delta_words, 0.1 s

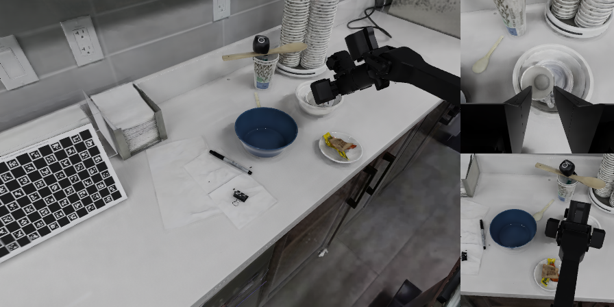R 293 508 722, -29 74 60, 90 -1 44, 28. Camera 605, 1 74 68, 100 -1 0

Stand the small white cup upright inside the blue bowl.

R right 1 up 1 away 8 tipaway 4 ccw 2 tipleft 1
